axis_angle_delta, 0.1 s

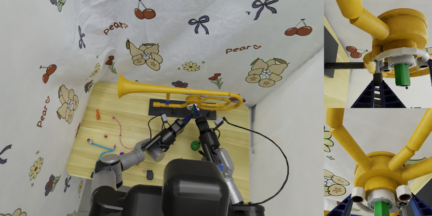R 533 -102 180, 96 26 -10, 0 -35 -94, 72. L 506 -84 143, 76 -65 -1, 2 0 100, 11. Camera 20 56 1292, 41 2 -91, 7 -100 1

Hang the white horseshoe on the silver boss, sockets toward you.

right position: 0.0 0.0 0.0; rotation: 0.89 -0.27 0.38 0.1; gripper: 3.2
left position: 0.3 -0.1 0.1; rotation: 0.04 -0.91 -0.42 0.4; gripper: 0.0
